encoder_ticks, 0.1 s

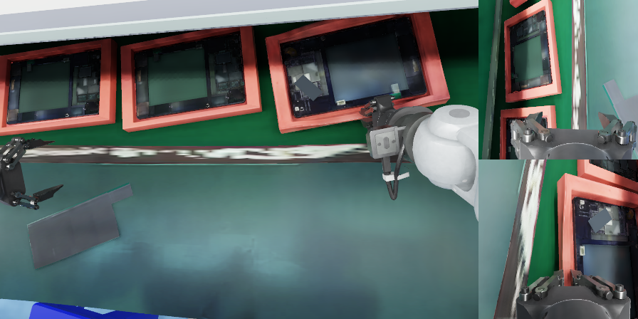R joints 27 36 -100 87 22 -6 -19, 561 -241 49, 40 30 -87, 88 15 46, 13. L joints 65 -14 -21 -112 6 14 51, 439 341 172, 44 -26 -86, -89 0 -45, 89. Camera 315 -184 853, 19 22 -96, 4 -97 -22
2351,2453,909,3034,2302,1978,1837,13,2790,1887,1813,774,2119,2211,2624,89

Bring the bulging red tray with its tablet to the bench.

2368,2438,908,3055,2298,1972,1826,0,2790,1887,1813,774,2119,2211,2624,89
